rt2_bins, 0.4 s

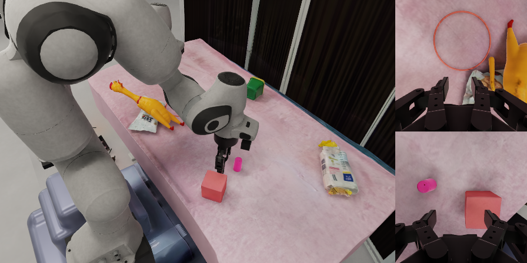R 388 -248 124, 2 1 -100, -79 -62 -2, 75. L 448 271 115, -5 -11 -99, -74 -67 11, 36. Camera -1 -704 843, 38 60 -70, 84 -54 0

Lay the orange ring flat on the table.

0 154 135 119 128 128 128 49 155 121 112 136 122 124 161
